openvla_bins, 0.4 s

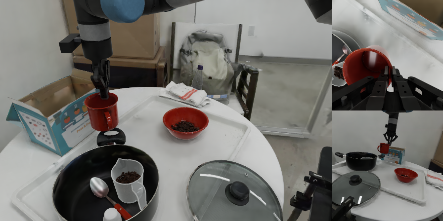R -178 -53 683, 0 85 52, -2 -52 85, 5. Camera 544, 0 -84 -55

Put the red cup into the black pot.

135 178 54 129 167 154 0
